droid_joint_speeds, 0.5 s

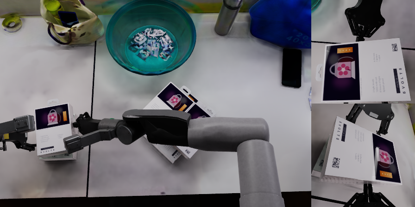R joints 73 8 -105 -85 36 17 4, 386 259 106, 24 79 -57, 84 13 53, 0. L joints -102 93 119 -97 -24 2 -63, 355 394 113, 19 -38 -90, -98 -17 -14, 70. Camera 147 -9 1021, 32 -1 -95, -2 -100 0

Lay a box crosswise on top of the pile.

[0.00, 0.00, 0.00, 0.00, 0.00, 0.00, 0.01, 1.00, 0.00, -0.01, 0.00, 0.01, -0.01, -0.01, 0.00, 0.00]
